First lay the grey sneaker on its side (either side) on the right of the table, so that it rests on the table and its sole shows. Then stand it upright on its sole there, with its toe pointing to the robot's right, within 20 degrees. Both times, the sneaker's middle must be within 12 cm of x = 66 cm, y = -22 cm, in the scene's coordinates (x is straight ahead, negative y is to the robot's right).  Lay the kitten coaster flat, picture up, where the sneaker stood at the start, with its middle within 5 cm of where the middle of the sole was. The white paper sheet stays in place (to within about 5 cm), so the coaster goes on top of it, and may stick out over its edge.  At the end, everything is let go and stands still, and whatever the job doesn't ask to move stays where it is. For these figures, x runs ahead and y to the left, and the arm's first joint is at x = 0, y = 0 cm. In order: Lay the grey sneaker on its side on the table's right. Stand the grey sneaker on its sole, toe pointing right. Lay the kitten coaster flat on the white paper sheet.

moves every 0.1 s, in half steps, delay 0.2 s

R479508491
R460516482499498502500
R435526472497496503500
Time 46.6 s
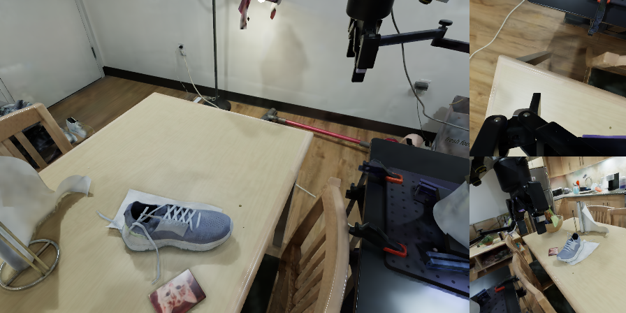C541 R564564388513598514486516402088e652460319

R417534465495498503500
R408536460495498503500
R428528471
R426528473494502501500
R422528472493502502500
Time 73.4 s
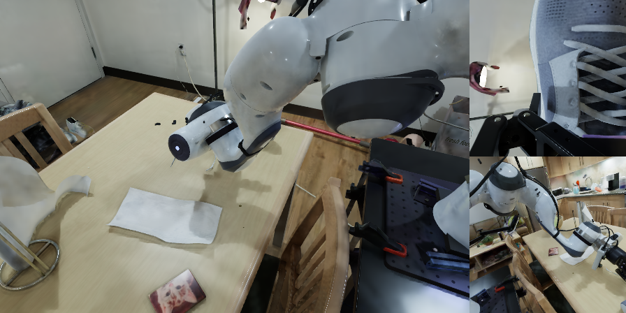C541 R500637447538538584484593465088e542531333

R467504433
R462496430
R461486428500504516500
R459480430502508533500
R465482439500510544500
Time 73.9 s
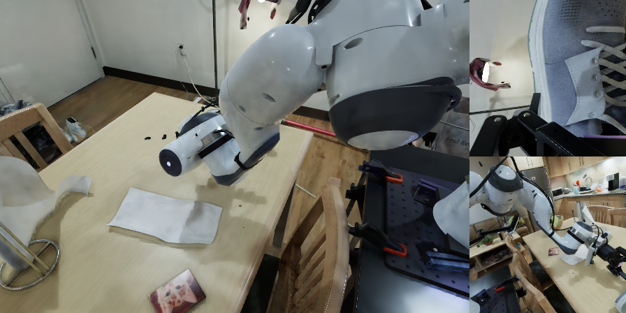C541 R495636435537536586484593467088e542530327

R474484450500512550500
R478492461499512554500
R479496472499512554500
R480500481501510555460
R479504485501510555460
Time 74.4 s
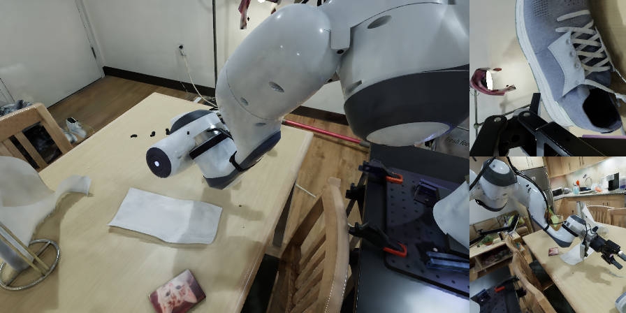C541 R488632427530544585455585472088e543524322

R477506486502510554460
R476506488502510554460
R476508491502510554470
R474508494502510554479
R473508498502508554489
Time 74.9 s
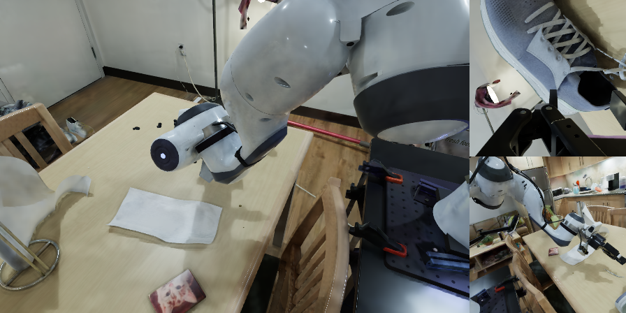C541 R484632426520550584427565479049e544522319

R472510503504508555500
R472512505505508554500
R471516507506508555500
R470518508508506550500
R468518510509504546500
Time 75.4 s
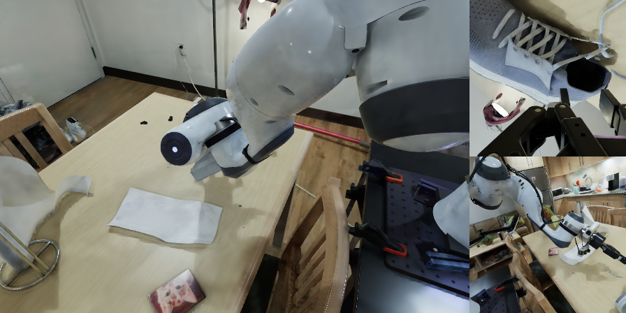C541 R481632427509553584408537486037e544522316

R470518508508502538500
R470516508507502535500
R468516510506502534500
R468516510505502535500
R471514507505498525500
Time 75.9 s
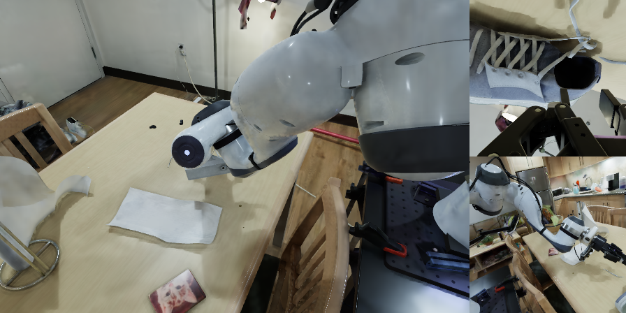C541 R479634429501551586401512493037e544528312

R475512502504496514500
R478510498505494507500
R478508495502494504500
R477508494502494501500
R478508495502494501500
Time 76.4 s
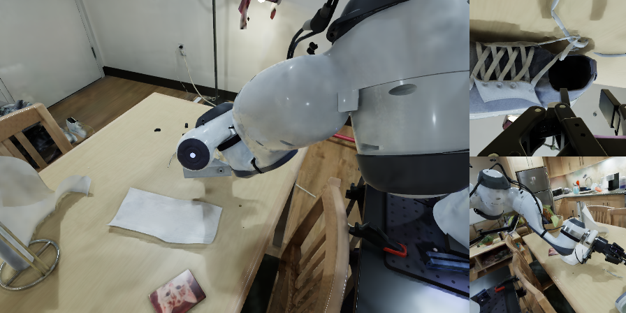C541 R478635430498550587400502496037e544532311

R481508497502494501500
R484508500
R489506501
R493504502
R496500502
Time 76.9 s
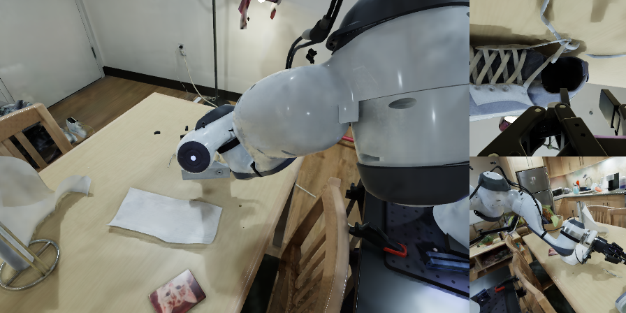C541 R476636429495549587400501493037e545534310

hold
hold
hold
hold
hold
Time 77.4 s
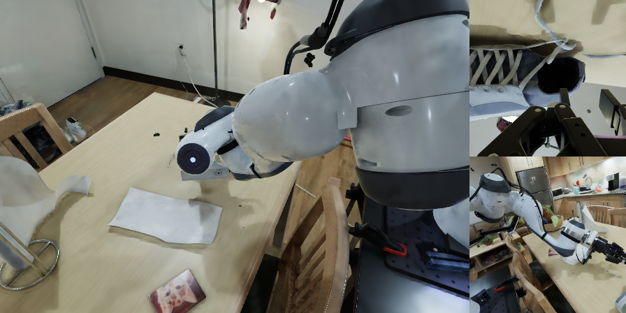C541 R475635430494549587400501493037e544536311

R500516516498502499500
R497532534497504497500
R496542549
R497546554
R495544550
R494534532
R493528520
R493524515
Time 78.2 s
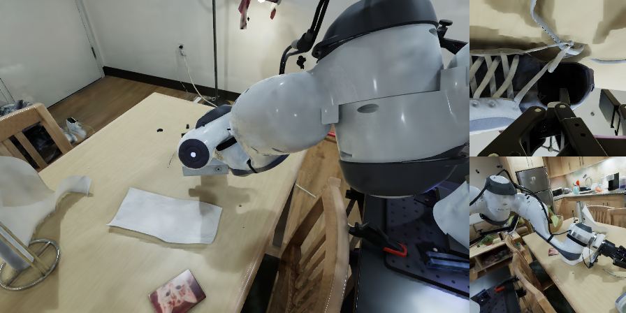C541 R475640439496549587400501495037e543539318

R494522513e496504533
R497522516e496502536
R499522517
R499518520
R499516517
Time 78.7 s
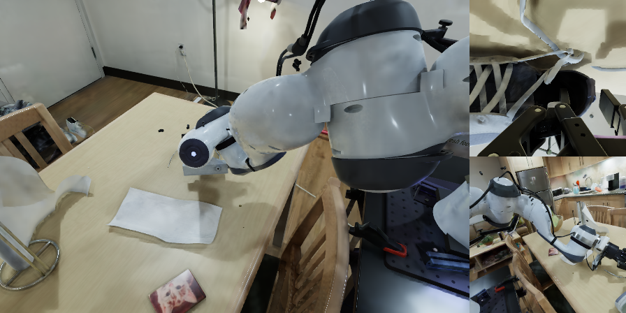C541 R474643442495550586400502494037e543542322

R498514512
R501512506
R502510501
R501510498
R501508498
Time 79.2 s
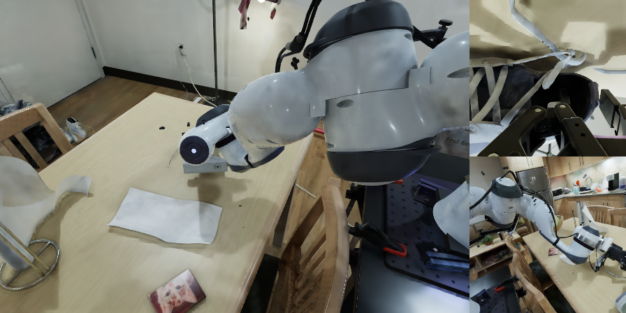C541 R474644444495551586400501494037e542542325

R503508500
R503506500
R502504501
hold
hold
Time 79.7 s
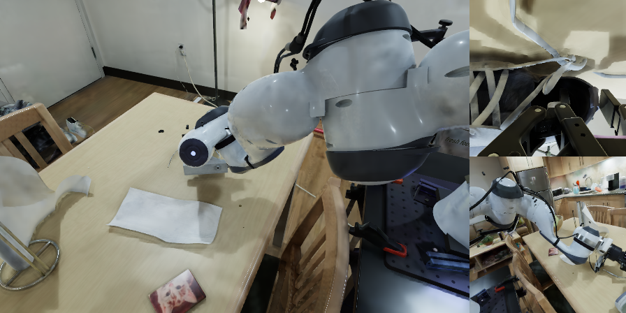C541 R474645444496550587400503494037e542543325

hold
hold
hold
R501500498500502500463
R501498498502502501463
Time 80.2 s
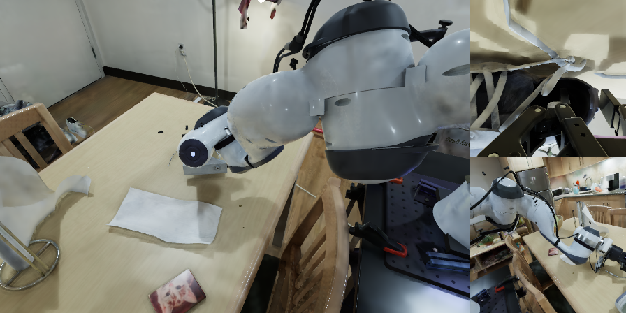C541 R474646444496550587400502494037e542543326

R504486493494500498466
R506476489485498493475
R512458479471496489479
R518442468456494481479
R523432462445490478480
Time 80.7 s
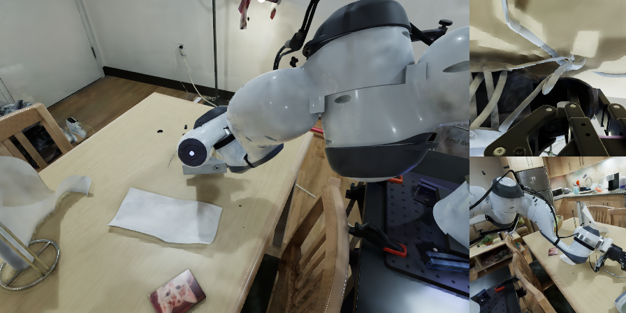C541 R474645444497552585400503495021e543537329

R527428455441486477490
R531432450441482477490
R535440448441480477490
R542450446444478477490
R545458446444478477490
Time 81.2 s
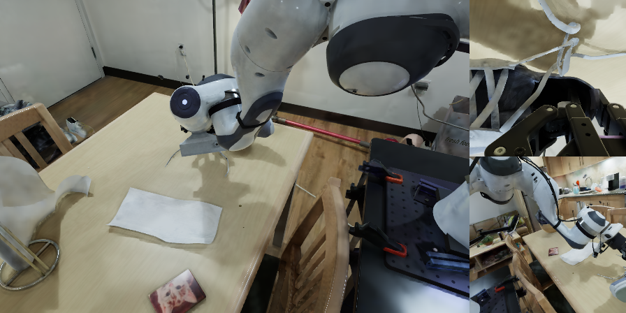C541 R474636440500573568401510489020e545517340

R548466446444476480490
R548472446444476480490
R548478446444474482490
R548484446446472484490
R548488446446470487490
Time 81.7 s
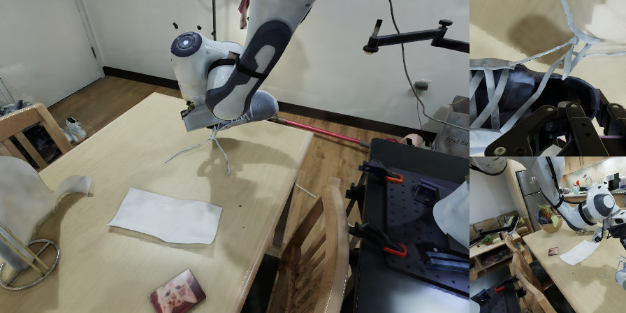C541 R477628433501591541405514472020e555499357

R546492447448470488490
R545494449446470489490
R541496451448468491490
R535496451448468493490
R531498453449468496490
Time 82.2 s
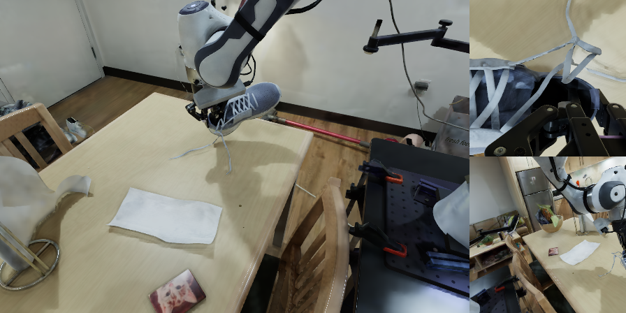C541 R482624426504600509414508450020e566493370

R528500453449468499490
R524504455450466500490
R520512457451466503490
R517518457449466505490
R515526457448468506490
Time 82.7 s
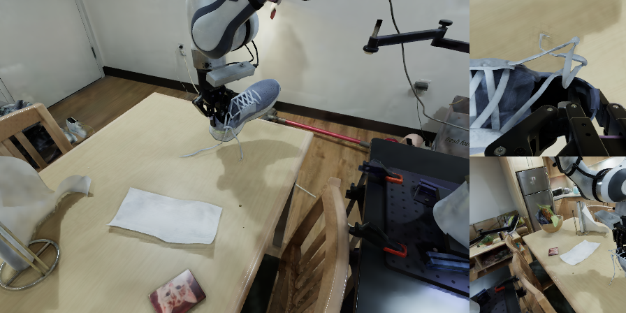C541 R487619419507598482426493433020e572494378

R512530458448468509490
R508534460450468510490
R506538458449468512490
R505544457450468513490
R502548460453472513490
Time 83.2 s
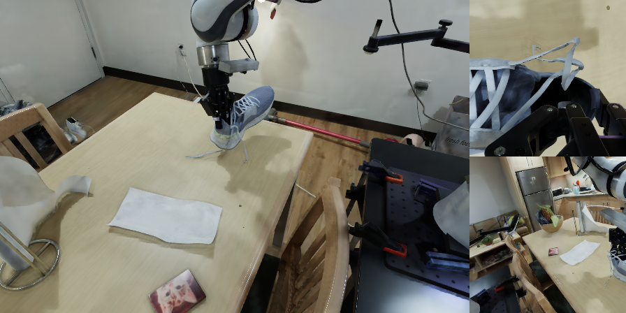C541 R491619414512590458443471423020e574501385

R498546465461478512490
R494544469468484510490
R493540471474488510490
R493538471475490508490
R496536471475490508490
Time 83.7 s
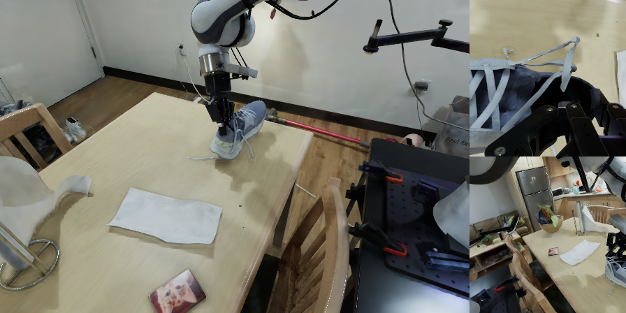C541 R493623410515581443458454422020e573512390

R499536470475490508490
R497536472478492508490
R495532475482496506490
R494528476486498504490
R494522476487500503490
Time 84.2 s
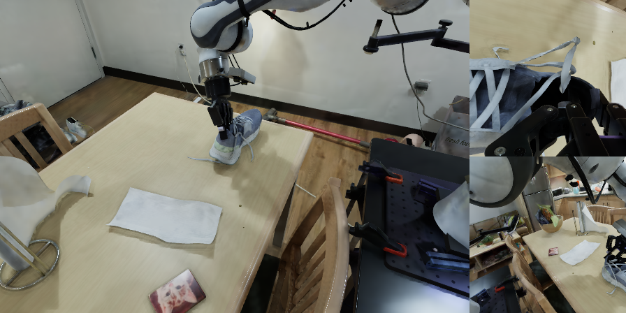C541 R494626409517577438465446424020e572519392

R495520478490500502490
R496520476490500502490
R496522476490502502490
R499522479492502501490
R500518487
